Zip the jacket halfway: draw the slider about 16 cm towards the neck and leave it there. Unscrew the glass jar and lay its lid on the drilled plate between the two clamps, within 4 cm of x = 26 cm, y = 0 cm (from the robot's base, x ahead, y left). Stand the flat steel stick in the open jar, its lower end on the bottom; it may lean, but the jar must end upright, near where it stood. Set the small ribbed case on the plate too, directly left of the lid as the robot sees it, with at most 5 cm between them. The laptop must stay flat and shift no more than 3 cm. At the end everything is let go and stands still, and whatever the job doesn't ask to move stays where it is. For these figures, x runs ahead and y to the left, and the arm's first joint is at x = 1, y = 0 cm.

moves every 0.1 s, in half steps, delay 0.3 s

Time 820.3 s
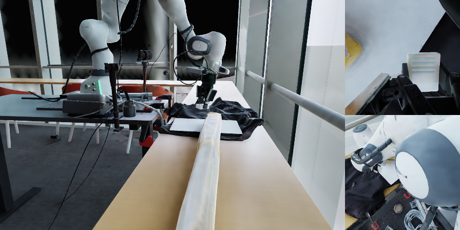C514 R535563539479598493459497591043e463417561

R433466548496524498490
R423466554494526498490
R439468545494520498490
R437468548494520498490
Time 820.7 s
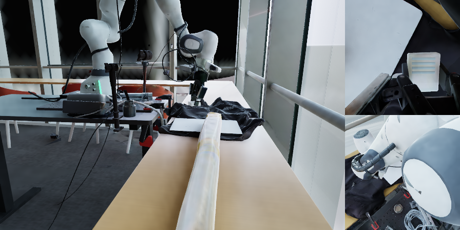C514 R525561546478597495468497595043e458411565

R435470550494522498490
R427472558496526498490
R441474545496520496490
R439474549496520496490
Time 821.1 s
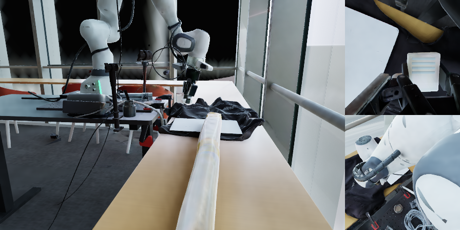C514 R515559553477597497477498597043e453406568

R437476552494522496490
R428476560494524498490
R443478551496520498490
R443478553496520498490
